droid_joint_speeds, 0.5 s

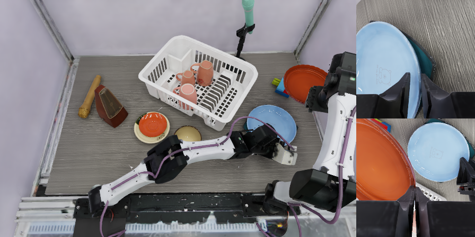R joints -22 77 92 -80 10 85, 264 -405 265, 32 -33 -89, -88 26 -40, 2. L joints -72 148 124 -10 5 46, 217 -341 46, 16 -81 -57, -80 23 -55, 17. Camera -166 8 944, 50 2 -87, -1 -100 -2

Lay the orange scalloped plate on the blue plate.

[0.01, -0.02, -0.05, 0.03, -0.01, -0.01, 1.00, 0.01, -0.38, -0.48, 0.07, 0.01, 0.02, 0.81]
